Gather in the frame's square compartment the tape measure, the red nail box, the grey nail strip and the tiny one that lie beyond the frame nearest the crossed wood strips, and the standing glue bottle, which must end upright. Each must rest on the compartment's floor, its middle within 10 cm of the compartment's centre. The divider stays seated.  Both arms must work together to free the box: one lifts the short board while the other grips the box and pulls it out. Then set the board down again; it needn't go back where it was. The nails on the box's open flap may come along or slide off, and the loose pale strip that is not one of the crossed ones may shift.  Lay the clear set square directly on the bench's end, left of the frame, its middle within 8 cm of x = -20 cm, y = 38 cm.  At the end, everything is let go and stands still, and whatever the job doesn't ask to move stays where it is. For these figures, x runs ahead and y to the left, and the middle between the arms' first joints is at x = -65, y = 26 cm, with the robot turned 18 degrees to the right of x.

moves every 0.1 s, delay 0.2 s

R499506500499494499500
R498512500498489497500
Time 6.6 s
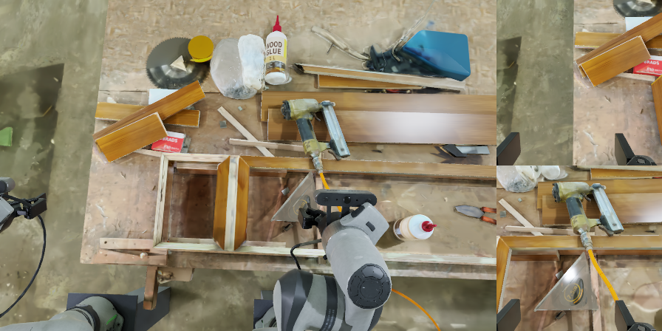C579 R553741276501589546600501496088e533692128 L370739281500588547600502497088e386692132

R498518501497485496500
R498518502496483496500
R498518502496483496500
R498517502496482496500
R497517502497482495500
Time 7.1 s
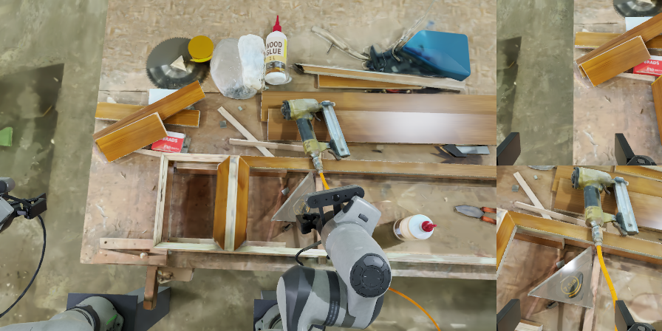C579 R551750276496592540597494524088e539690131 L370739281500588547600502497088e386692132

R498518502497482496500
R498521502497482497500
R497524502498482498500
R497524502498482498500
R497523502498482497500
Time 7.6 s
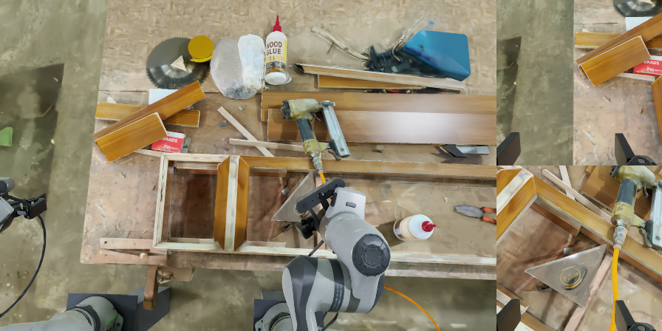C579 R550760276490594532582490556088e547685137 L370739281500588547600502497088e386692132

R498522502498482497500
R497524503498482498500
R497524502499481499500
R498522503500481500500
R498518502501482500500
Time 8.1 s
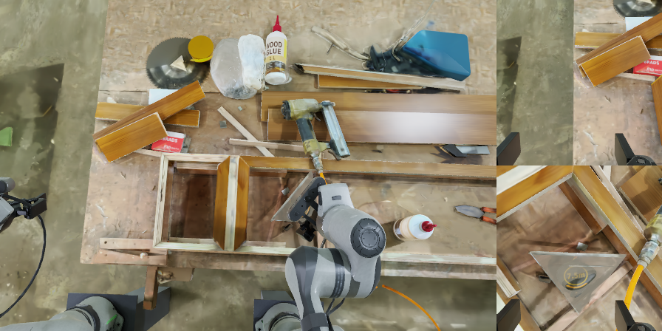C579 R548773276485596524557489581088e554681144 L370739281500588547600502497088e386692132

R498517502501482500500
R497517502501481501500
R498519502500481501500
R498519502500482501500
R498519503501482501500
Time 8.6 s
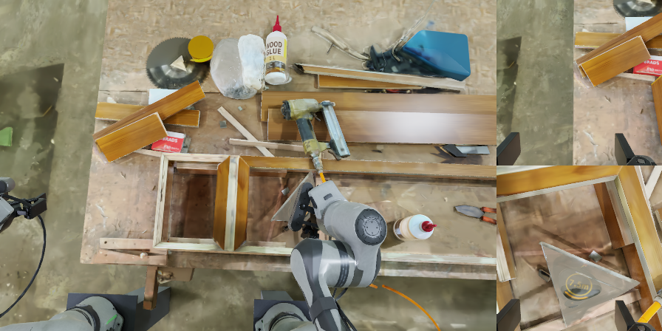C579 R546783277476595518525488596088e562679153 L370739281500588547600502497088e386692132

R498520503501481501500
R499521502501481501500
R498521503500482500500e516498526
R498519503500484500500
R499512502500489500500
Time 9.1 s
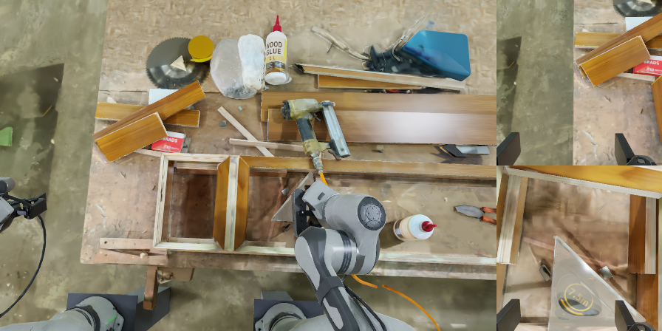C579 R544793277470595509490487599088e568677164 L370739281500588547600502497088e386692132

R500509502501492501500
R500509501501491501500
R499510501500492501500
R500508502500493500500
R500505502500495500500
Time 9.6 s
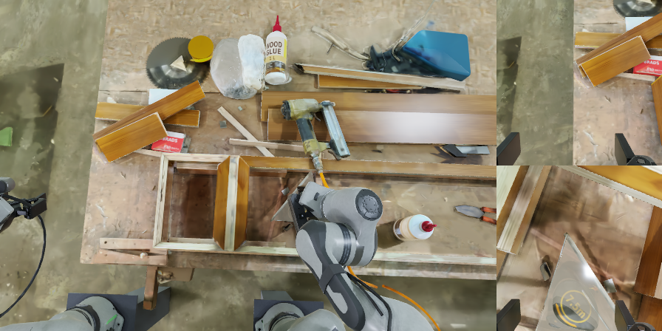C579 R544799277468595504472487595088e572676171 L370739281500588547600502497088e386692132

R500506501500495500500
R499506501501494500500
R499507501500494500500
R500504501
R501502502
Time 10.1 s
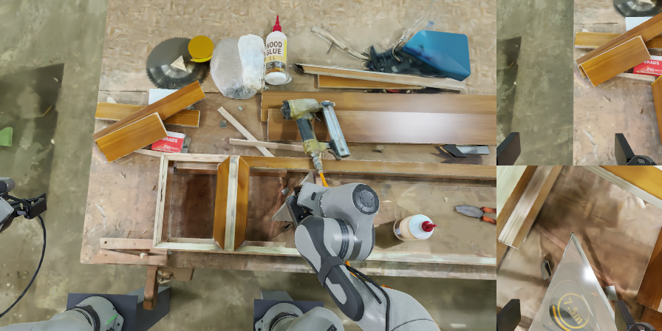C579 R543802277468595501462486591088e573676176 L370739281500588547600502497088e386692132

hold
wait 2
R496513501
R492525501
R488533502501501500500
R488532502
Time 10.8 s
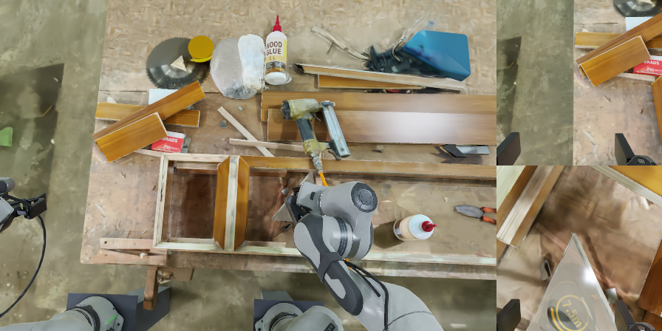C579 R542807277468595500461487591088e572675182 L370739281500588547600502497088e386692132

R491526502
R493521501
R494517502
R495518501
R497511500
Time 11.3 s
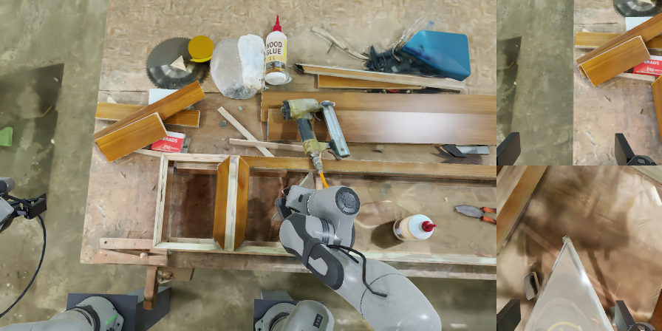C579 R537820278468595501462486591088e569673196 L370739281500588547600502497088e386692132

R499503500
R501499500500501500460
R500500499500500500460
R498500499500500500460
R499500499500500500460
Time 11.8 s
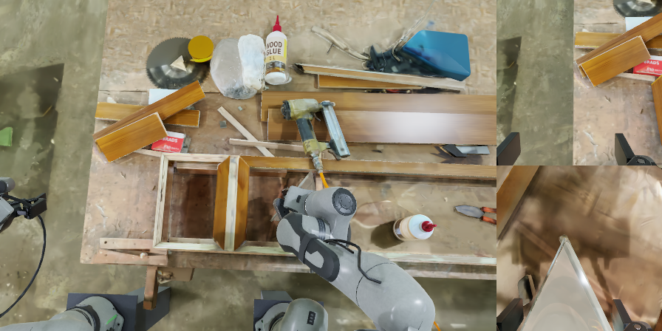C579 R536823278468595502462486592073e568673201 L370739281500588547600502497088e386692132

R499500499500500500460
R499500500500500500460
R500500500500500500460
hold
hold
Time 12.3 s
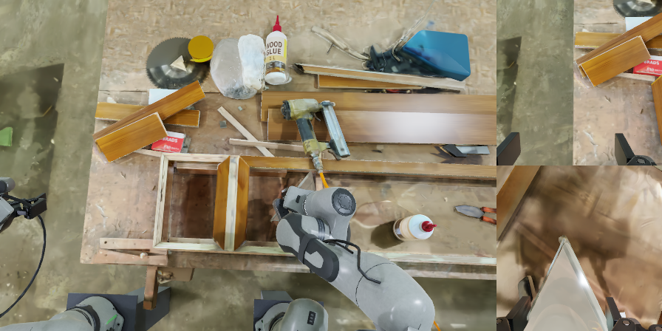C579 R536823278468595502462486592072e568673198 L370739281500588547600502497088e386692132

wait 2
R499490499
R498479498
R494471489
R489470482
R488474481
R491479486
R496489494
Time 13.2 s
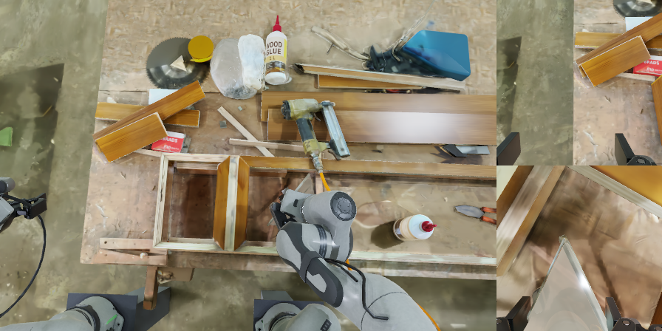C579 R532810272468595502462486592072e569673185 L370739281500588547600502497088e386692132

R499497499e505503495
Re504502501
hold
hold
hold
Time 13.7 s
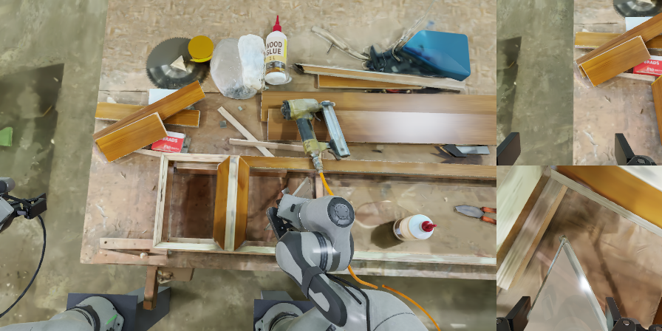C579 R531808271468595501462486592072e571675178 L370739281500588547600502497088e386692132

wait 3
R488496503498505500490
R477492506496510499490
R467490509496513498490
R468491510496514497490
R469491510496514497490
R468490510496514498490
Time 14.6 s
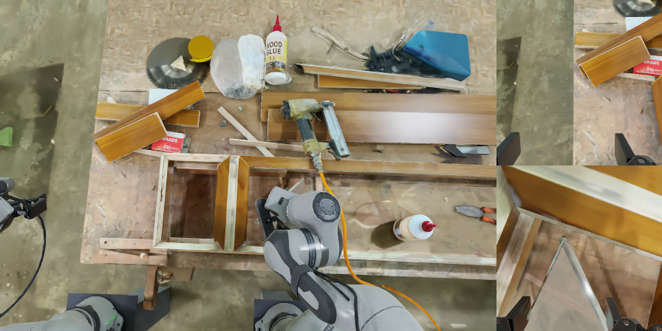C579 R519804274470595502479492598072e568673181 L370739281500588547600502497088e386692132

R468490510496514498490
R468491509496514498490
R468492510495515497490
R468492510495515497490
R468494510495514497490
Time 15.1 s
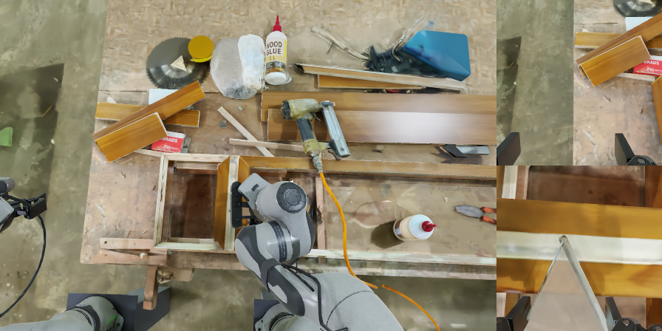C579 R502799279474597502507500600072e559669188 L370739281500588547600502497088e386692132

R469494509496514498490
R469497509496514498490
R468497509497514498490
R467500509497514497490
R467501509497514497490
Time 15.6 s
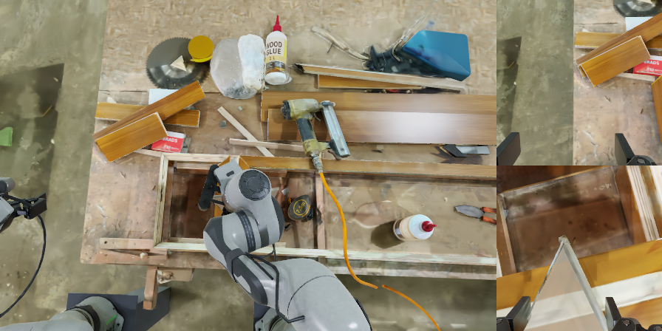C579 R486796283479598501533506594072e546667196 L370739281500588547600502497088e386692132

R468501510497514498490
R468501510497514498490
R468501509497514498490
R467502509497515498490
R467502510497515498490
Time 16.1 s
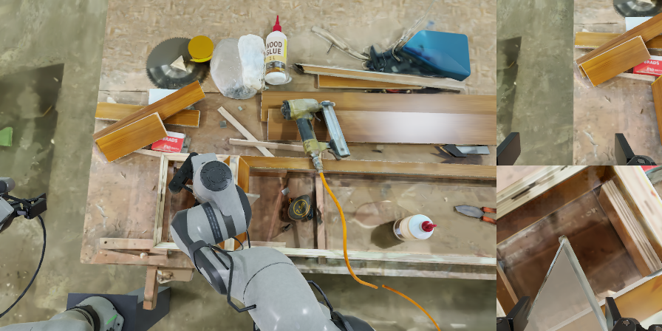C579 R469795288483599501557509582072e532667203 L370739281500588547600502497088e386692132

R468501509497514497490
R467501509497514497490
R467501509497514498490
R468502509498514498490
R469502509498514498490
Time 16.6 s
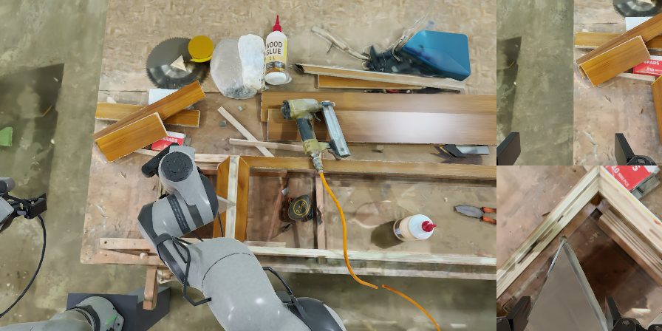C579 R451795293487599501578509562072e517670208 L370739281500588547600502497088e386692132

R468502508498514498490
R468503510498515498490
R468503510499515497490
R467502509499515497490
R467501508498515498490
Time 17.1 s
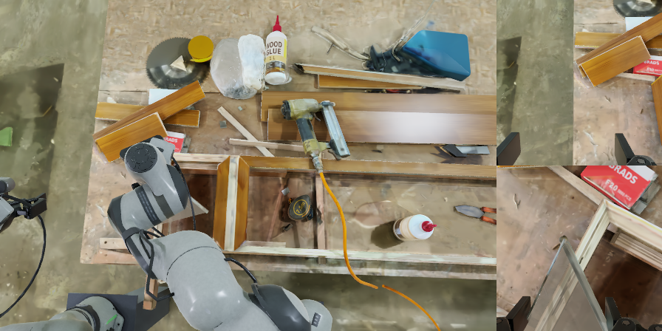C579 R435795298492600502592507539072e504675211 L370739281500588547600502497088e386692132

R468502510498514498490
R468503510498514498490
R466503509499515498490e477520512
R467505508498516497490e478522513
R469507510498516497490
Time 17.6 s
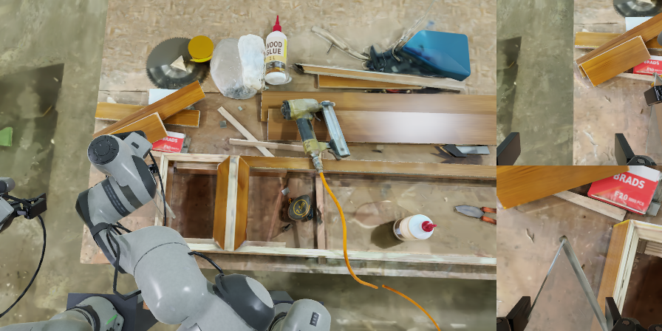C579 R417795302496600502599504511072e491684215 L370739281500588547600502497088e386692132

R473513509498514497490
R476518506499513498490
R483525504499508499490
R486530504
R492536502
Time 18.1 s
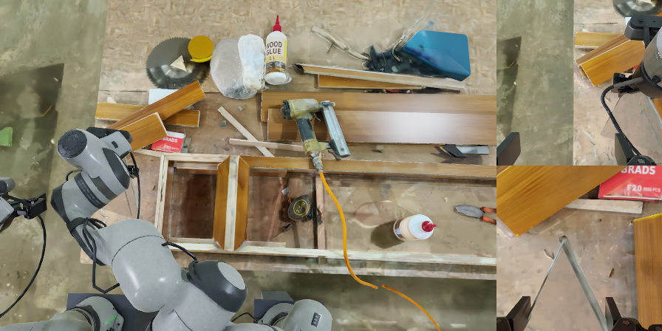C579 R405802306501600501599499487072e480695220 L370739281500588547600502497088e386692132

R497538502
R499536500
R500535500
R501533499
R502530500
